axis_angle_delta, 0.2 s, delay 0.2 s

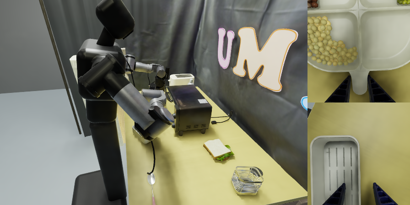R 193 -2 59, -14 35 -93, 93 37 0, 41. L 404 369 25, -6 9 -99, 84 55 0, 26. Camera 14 -826 728, 24 83 -50, 96 -28 -1

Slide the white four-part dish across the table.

right position: -0.3 0.4 -1.4; rotation: 0.66 -0.75 -0.03 0.1; gripper: 2.2
left rotation: 0.03 -0.12 -0.99 0.1; gripper: 0.0
